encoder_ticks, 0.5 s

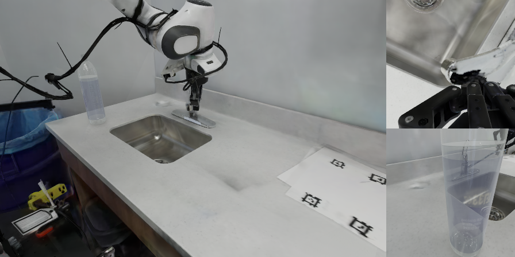R joints -5 15 1 -111 18 137 44, 664 -11 122, 22 21 -95, 83 47 29, 0. Camera 78 -481 404, 69 57 -44, 64 -77 0
1990,2218,2057,791,2251,3612,2546,0

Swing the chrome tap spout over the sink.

2015,2132,2073,667,2331,3663,2687,0
